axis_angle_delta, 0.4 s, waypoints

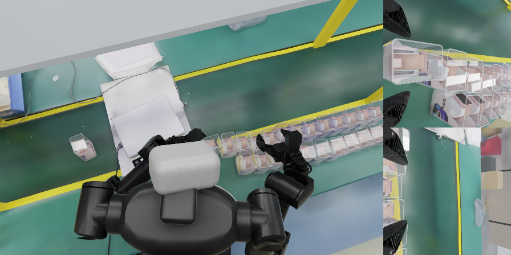R 379 -344 246, 81 20 -56, 25 -97 2, 92. L 347 -105 98, 24 -72 -65, -95 -33 1, 91. Camera -33 -26 1284, 37 1 -93, 5 -100 1

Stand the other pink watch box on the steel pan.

left position: 0.2 0.0 0.5; rotation: -0.86 -0.50 0.05 0.7; gripper: 9.2
